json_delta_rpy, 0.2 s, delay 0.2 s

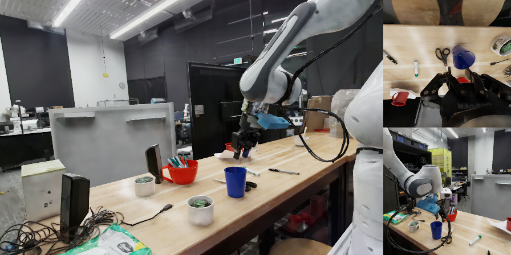R 398 -67 142, 29 8 -95, 2 100 9, 48. Camera -51 525 331, 78 -62 -10, -63 -77 -5

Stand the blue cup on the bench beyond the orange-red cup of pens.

{}
